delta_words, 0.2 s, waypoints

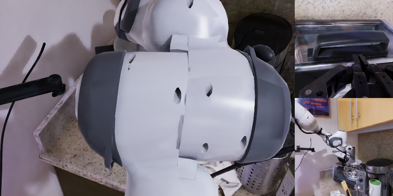R 18 668 750, -21 96 20, -96 -17 -20, 0. Camera 915, -1 71 70, 100 1 0

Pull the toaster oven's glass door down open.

R left 1 down 7 away 1 tipnear 1 open 1
